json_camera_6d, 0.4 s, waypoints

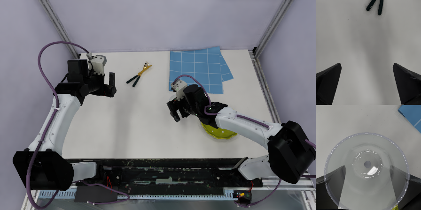R 95 15 850, -47 -18 86, 77 -57 30, 79. L -239 -78 809, 21 -28 94, 97 20 -16, 89. Camera 860, -3 -50 -87
{"right": {"position": [0.095, 0.015, 0.850], "rotation": [-0.436, -0.803, -0.407, 0.766, -0.568, 0.300], "gripper": 0.079}, "left": {"position": [-0.239, -0.078, 0.809], "rotation": [0.139, -0.941, -0.310, 0.967, 0.196, -0.163], "gripper": 0.089}}

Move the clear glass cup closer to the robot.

{"right": {"position": [0.042, 0.142, 0.798], "rotation": [-0.581, -0.673, -0.457, 0.540, -0.739, 0.402], "gripper": 0.068}, "left": {"position": [-0.239, -0.078, 0.809], "rotation": [0.139, -0.941, -0.310, 0.967, 0.196, -0.163], "gripper": 0.089}}
